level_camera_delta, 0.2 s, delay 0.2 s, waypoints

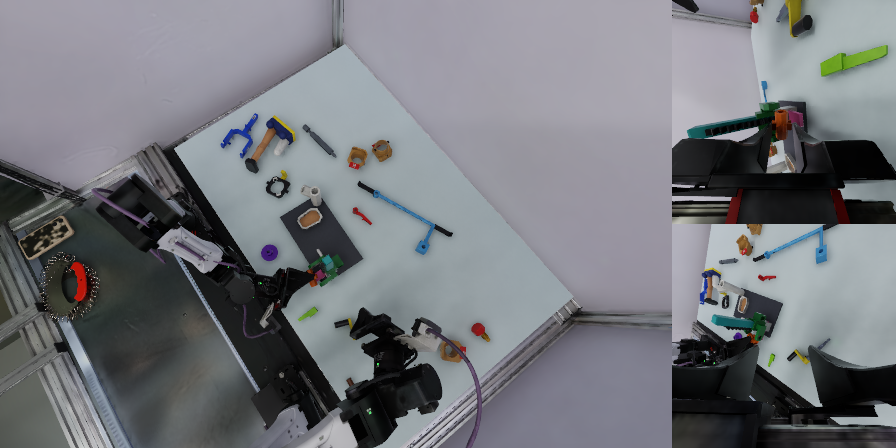R 92 762 -22, 13 58 80, 76 46 -46, 79. L -82 887 79, 92 36 -14, -37 92 -13, 31. Camera 955, 0 97 26, 100 0 0

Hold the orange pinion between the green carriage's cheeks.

R500500501500500499501 L498494504498500498488
